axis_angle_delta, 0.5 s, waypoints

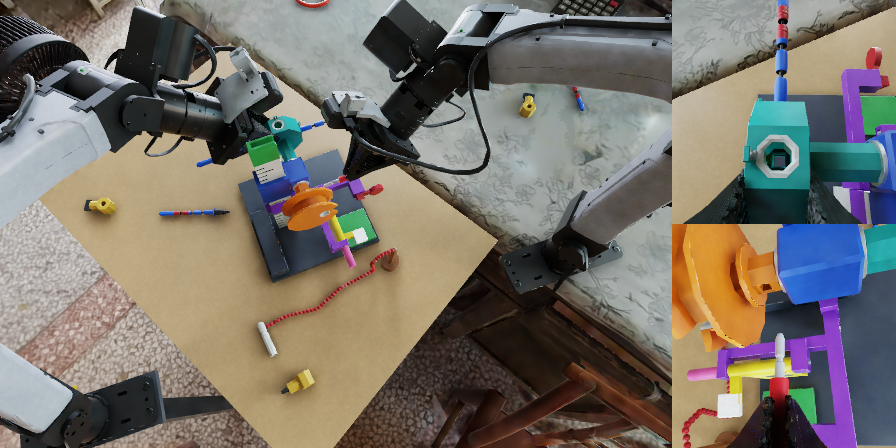R 197 -91 163, -21 72 -66, 96 1 -29, 8. L 289 10 184, 4 -69 -72, -100 -5 0, 26. Camera -83 15 709, 36 -10 -93, -32 -95 -2

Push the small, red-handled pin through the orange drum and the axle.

right position: -0.2 0.8 1.1; rotation: 0.93 0.16 0.32 3.6; gripper: 0.1
left position: -0.3 0.0 0.2; rotation: -0.43 0.18 -0.88 1.1; gripper: 2.2
